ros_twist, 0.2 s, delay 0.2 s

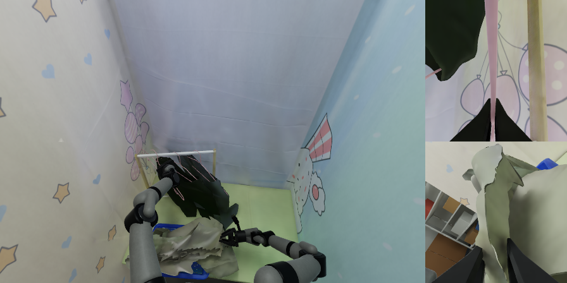R 327 -15 204, -15 99 -3, 61 7 -79, 20. L 627 321 373, 55 59 -60, -73 68 0, 3. Camera -75 -13 1319, 70 5 -71, 6 -100 -1

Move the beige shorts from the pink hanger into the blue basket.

right_twist: {linear: {x: 0.007, y: 0.007, z: -0.023}, angular: {x: 0.00, y: 0.09, z: -0.01}}
right_gripper: {position: 0.000}
left_twist: {linear: {x: -0.003, y: -0.001, z: -0.037}, angular: {x: 0.00, y: 0.00, z: 0.00}}
left_gripper: {position: 0.000}
